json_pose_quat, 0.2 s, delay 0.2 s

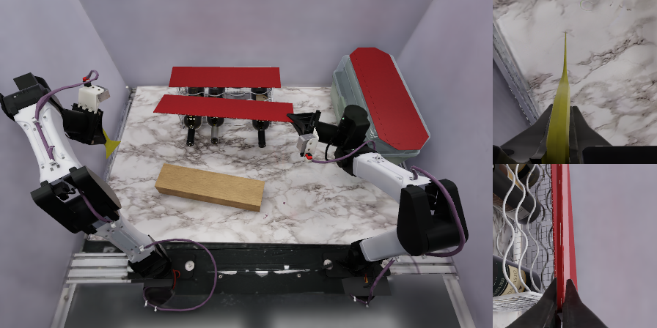R 391 -97 247, 36 93 -5, 29 -6 96, 3. L 337 472 227, 49 -22 -84, -41 -91 0, 7. Camera -110 43 852, 49 -1 -87, -1 -100 0
{"right": {"position": [0.391, -0.097, 0.247], "rotation": [0.024, 0.236, 0.686, 0.688], "gripper": 0.003}, "left": {"position": [0.337, 0.472, 0.227], "rotation": [0.060, 0.939, -0.199, 0.276], "gripper": 0.007}}

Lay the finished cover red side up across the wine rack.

{"right": {"position": [0.448, -0.094, 0.264], "rotation": [0.066, 0.161, 0.688, 0.704], "gripper": 0.000}, "left": {"position": [0.337, 0.472, 0.228], "gripper": 0.000}}
